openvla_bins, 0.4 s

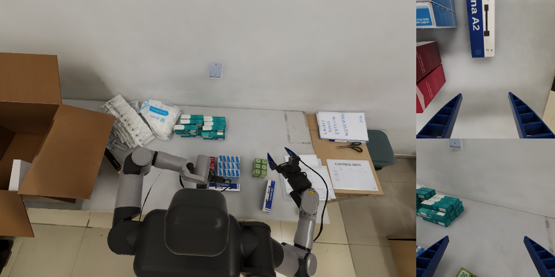R 384 77 1047, -31 -72 62, 95 -28 14, 102. L -32 261 1095, 0 44 90, -3 90 -44, 64. Camera 1223, 1 -44 -90

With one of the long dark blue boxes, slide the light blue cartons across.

128 128 128 128 128 128 255 71 120 116 128 128 128 162
